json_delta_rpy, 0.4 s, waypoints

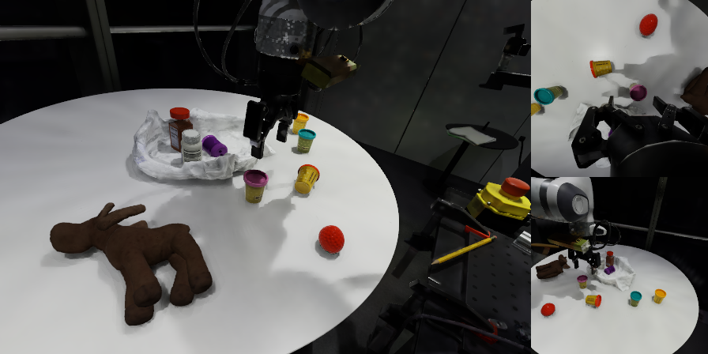R 527 96 111, -3 1 -100, -11 99 1, 83. Camera 287 464 351, 45 -69 -57, -78 -61 13

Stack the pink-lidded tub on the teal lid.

{"arm": {"position": {"x": 4.7, "y": 26.4, "z": -21.8}, "rotation": {"roll": -0.6, "pitch": -1.4, "yaw": 6.3}}}
